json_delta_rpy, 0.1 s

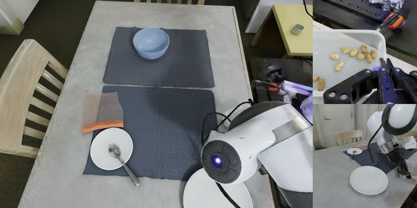R 255 148 43, -61 -28 -74, -41 91 0, 5. Camera 560 297 595, 4 -46 -89, -100 -7 0

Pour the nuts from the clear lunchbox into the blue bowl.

{"arm": {"grip": 0.00}}
